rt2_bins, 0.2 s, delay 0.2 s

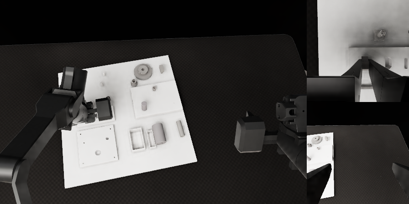R 347 -244 288, 77 3 -64, 4 -100 0, 86. L 454 205 33, 32 6 -95, 18 -98 0, 7. Camera 146 0 778, 43 -1 -90, -1 -100 1

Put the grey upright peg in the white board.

0 128 128 128 128 128 128 0 128 128 129 128 128 128 193
